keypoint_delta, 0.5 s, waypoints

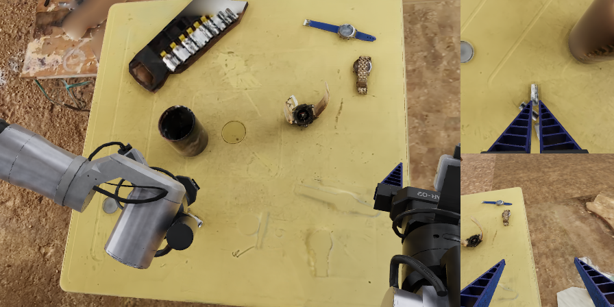R 158 691 181, 19 57 80, 97 2 -25, 103. L -297 824 196, -23 91 33, 83 0 56, 11. Camera 857, -21 93 32, 98 22 0

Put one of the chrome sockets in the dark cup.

L498505500506500505492500496
